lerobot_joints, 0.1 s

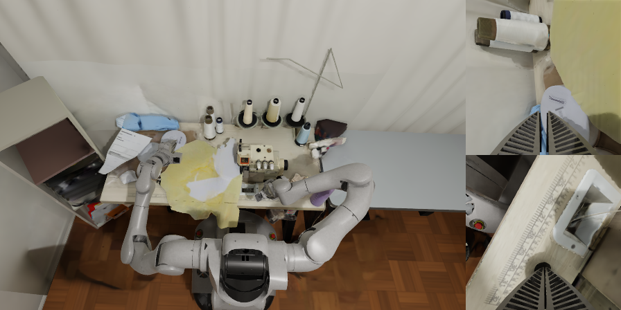R joints 41 -48 -135 -148 20 -65 27, 416 -154 17, 35 0 -94, 81 50 30, 0. L joints 74 40 -12 -113 46 -2 -55, 646 365 124, 83 -12 -55, -54 8 -84, 8. Camera -161 46 1324, 52 0 -85, 3 -100 2
{"right_j1.pos": 40.6, "right_j2.pos": -47.9, "right_j3.pos": -134.7, "right_j4.pos": -148.0, "right_j5.pos": 20.4, "right_j6.pos": -65.3, "right_j7.pos": 27.3, "right_grip.pos": 0, "left_j1.pos": 73.6, "left_j2.pos": 40.5, "left_j3.pos": -12.2, "left_j4.pos": -113.3, "left_j5.pos": 45.5, "left_j6.pos": -1.5, "left_j7.pos": -54.6, "left_grip.pos": 7}

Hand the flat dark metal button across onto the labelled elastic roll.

{"right_j1.pos": 40.4, "right_j2.pos": -48.1, "right_j3.pos": -133.7, "right_j4.pos": -149.5, "right_j5.pos": 21.5, "right_j6.pos": -66.5, "right_j7.pos": 27.5, "right_grip.pos": 0, "left_j1.pos": 73.6, "left_j2.pos": 40.5, "left_j3.pos": -12.2, "left_j4.pos": -113.3, "left_j5.pos": 45.5, "left_j6.pos": -1.5, "left_j7.pos": -54.6, "left_grip.pos": 7}
